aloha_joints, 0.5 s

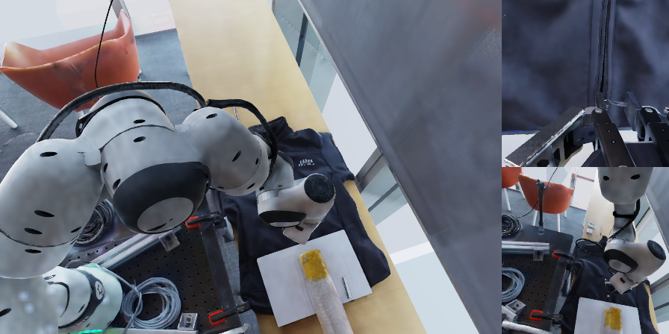R joints 21 49 -13 -112 25 158 78, 581 60 42, 0 0 -100, 100 0 0, 24. Camera 370 -139 1020, 11 41 -90, 96 -26 0
[0.367, 0.852, -0.220, -1.947, 0.444, 2.762, 1.368, 0.27]

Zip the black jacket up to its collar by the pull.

[0.416, 0.857, -0.226, -1.938, 0.447, 2.753, 1.411, 0.00]
